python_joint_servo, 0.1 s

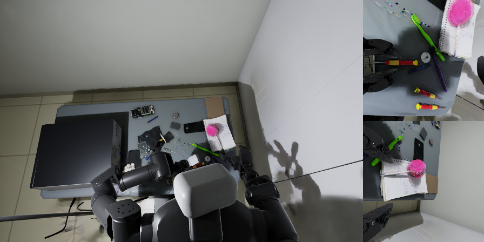R joints 34 -16 -2 -138 -16 42 -1, 374 -229 112, 80 13 -59, 16 -99 0, 92. L joints -34 40 -73 -120 47 58 8, 281 -18 23, 18 -50 -85, -94 -35 1, 26. Camera 66 47 1274, 38 0 -92, -5 -100 -2
right.servo_j([0.599, -0.285, -0.038, -2.403, -0.271, 0.735, -0.012])
right.gripper.move(0.092)
left.servo_j([-0.596, 0.704, -1.275, -2.092, 0.823, 1.016, 0.148])
left.gripper.move(0.026)

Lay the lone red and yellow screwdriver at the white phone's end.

left.servo_j([-0.605, 0.725, -1.231, -2.161, 0.887, 1.076, 0.183])
left.gripper.move(0.027)
